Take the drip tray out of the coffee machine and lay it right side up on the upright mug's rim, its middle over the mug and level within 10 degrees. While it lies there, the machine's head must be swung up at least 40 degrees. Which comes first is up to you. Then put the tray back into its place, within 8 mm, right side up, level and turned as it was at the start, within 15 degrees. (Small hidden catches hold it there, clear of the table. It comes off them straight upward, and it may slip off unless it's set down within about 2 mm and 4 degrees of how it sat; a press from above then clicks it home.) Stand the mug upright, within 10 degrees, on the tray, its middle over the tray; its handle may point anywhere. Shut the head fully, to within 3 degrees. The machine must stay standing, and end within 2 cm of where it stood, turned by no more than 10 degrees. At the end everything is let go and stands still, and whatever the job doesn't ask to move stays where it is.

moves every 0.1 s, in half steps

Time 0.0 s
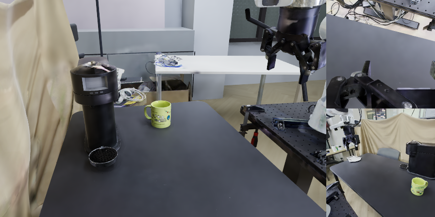C523 R574538387514596522546514412084e662430427

R473514499499506506500
R445526501498514511500
R421540501497520517500
R430536504499518513500
R426538505502518513500
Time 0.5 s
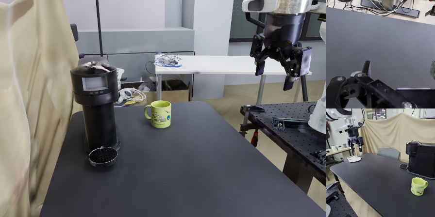C523 R566543386510598518538513408084e657430425

R420538504503520515500
R408536500501522519500
R422526500501516516500
R420528500501516516500
R415530500501518516500
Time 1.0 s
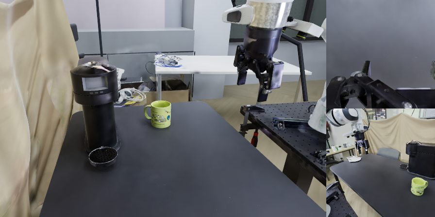C523 R553550387503599517525515405084e647430422

R405534500501522519500
R421528499500518514500
R418532498500518514500
R411534498501520516500
R402536499501522519500
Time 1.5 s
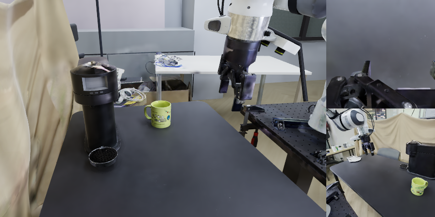C523 R541556387496599516513516402084e637431421

R420530500501518516500
R417532499500518514500
R412532500500518517500
R401536501499522520500
R418530501500516517500
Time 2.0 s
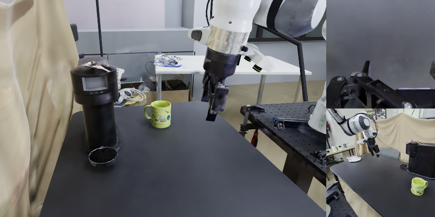C523 R526563387487598516498516401084e623434420

R416534502499518516500
R411534501500518517500
R399536502499522520500
R417528499500518517500
R416532497500518517500
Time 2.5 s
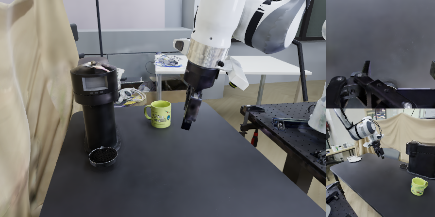C523 R512570388481597516485513402084e612439419

R412534495500518517500
R402536495499520520500
R419530495500516517500
R414532496500516517500
R410534496501518519500
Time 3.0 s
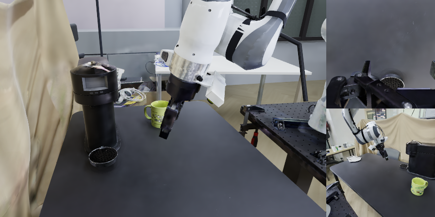C523 R500576388474595517473510404084e602446417

R400534496500522522500
R416528495501516519500
R412532495501516519500
R407534496501518519500
R398536497500520522500
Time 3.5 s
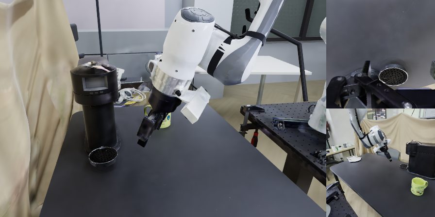C523 R486583389468593519460505408084e593454413

R416528497501516519500
R413532501503514518500
R416532505501512516500
R417530506501510516500
R429524506502506513500
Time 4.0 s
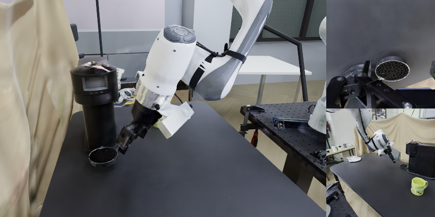C523 R474590390463590521452501412084e586464409

R440522508504504512500
R448516509504502509500
R455512509503500508500
R460508508503500508500
R464506508502500506500
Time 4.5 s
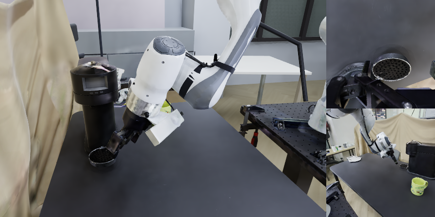C523 R468594392462590523450501413084e582470409

R466506507502500506500
R467506508
R468506507
R471506508
R475502505
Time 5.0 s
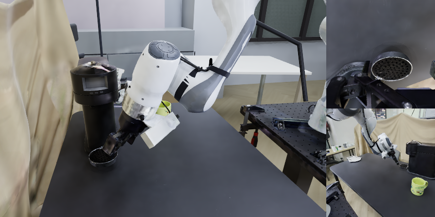C523 R465596393461589523450500414084e580473409

R479498505
R482496503
R484494501
R486494500
R486494500
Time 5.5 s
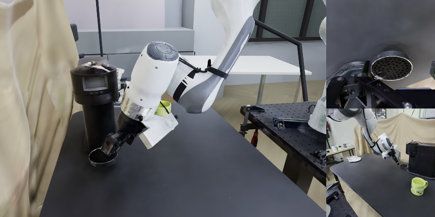C523 R464597393461589523450500414084e580474409

R488496501
R491498501
R494498502
hold
hold
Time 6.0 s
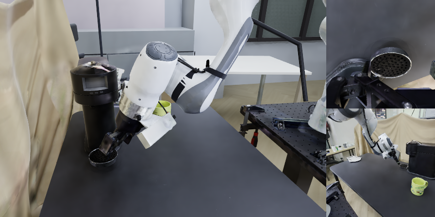C523 R462596393459588523450500413084e579474409

hold
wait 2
R496518505
R490538514
R484556519
R479566522
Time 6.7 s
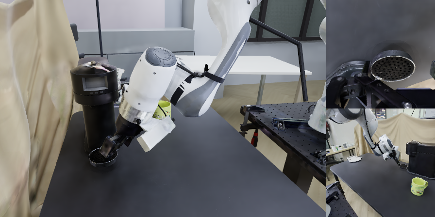C523 R462600395460588524451501413084e578477409

R481552515
R480546514
R481538511
R482532512
R484526511
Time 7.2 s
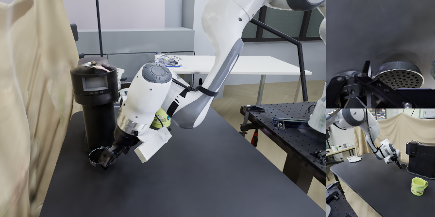C523 R460608397459588524451501413084e575484408

R484520511
R484516511
R482508510
R481504511
R486502507
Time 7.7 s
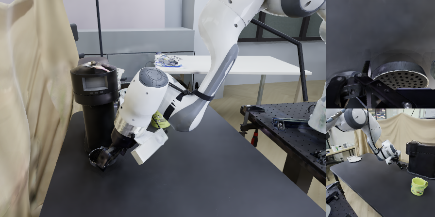C523 R457611399458588524451501413084e574488409

R488502508
R490502507
R492504506496504498500
R493504505496504498500
R497504502495504496500
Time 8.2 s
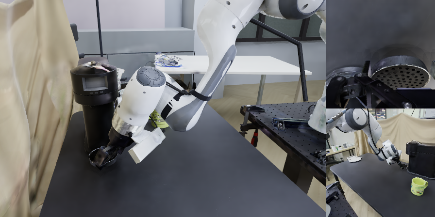C523 R455610400458587524452501412084e573489410

R499504503495504496500
R501504502495504496500
R501504502495504496500
R501504502495504496500
R501504502495504496500
R501504502
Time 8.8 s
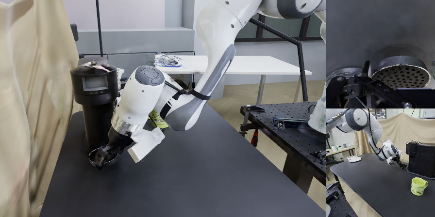C523 R455611400459588523451500413084e573489411

R499504503
hold
hold
hold
hold
hold
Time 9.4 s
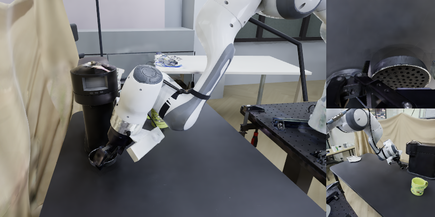C523 R455611400460589523450500413084e573489411

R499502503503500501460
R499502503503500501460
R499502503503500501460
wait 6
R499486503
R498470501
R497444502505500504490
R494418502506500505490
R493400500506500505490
